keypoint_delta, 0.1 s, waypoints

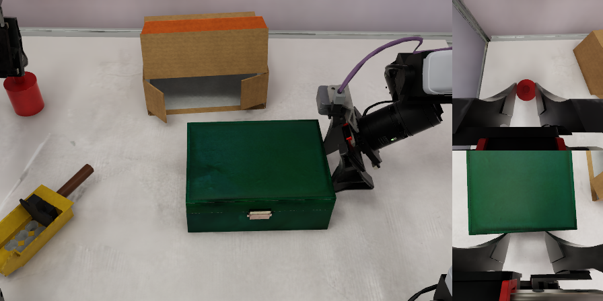R 177 647 553, -80 60 0, -2 -4 100, 79. L -395 578 759, 3 40 92, 100 0 -3, 39. Camera 699, 1 74 67, 100 -1 0

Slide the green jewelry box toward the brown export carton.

R470497500502501494498500503 L499499500506501500497502500
